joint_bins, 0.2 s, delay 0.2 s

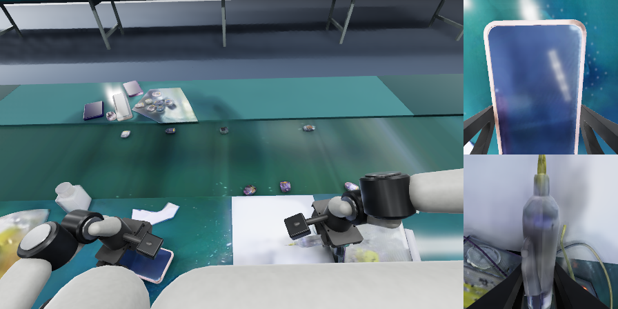R joints -56 64 -94 -132 -7 51 -41, 299 -155 97, -1 2 -100, 99 16 -1, 24. L joints 49 59 41 -137 -20 -13 -90, 286 301 43, -10 -20 -98, -95 32 3, 77. Torso joints 640. Base. Camera 63 58 630, 70 0 -71, -1 -100 -2

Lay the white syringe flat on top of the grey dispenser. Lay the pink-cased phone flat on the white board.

121 151 121 136 115 94 128 0 85 145 60 126 107 120 136 104 128 128 128 128
